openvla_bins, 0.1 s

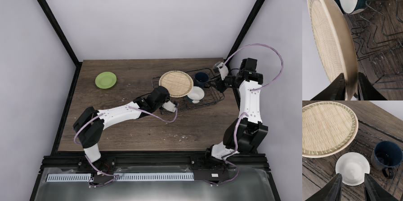R 315 -101 869, -52 -13 84, 72 -60 35, 25. L 89 -31 930, 47 -31 82, -30 82 49, 12. Camera 958, -1 -51 -86

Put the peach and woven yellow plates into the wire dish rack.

128 128 128 128 128 128 75 128 128 128 128 129 128 0
